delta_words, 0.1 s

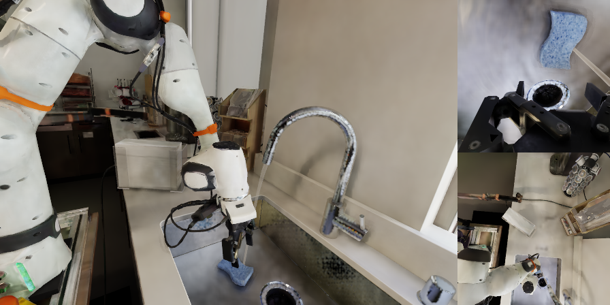R 71 481 492, 20 98 -3, 51 -8 85, 88. Camera 422, 2 31 95, 100 -6 0

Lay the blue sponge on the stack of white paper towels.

R right 6 down 27 away 23 cw 6 tipleft 2 close 1
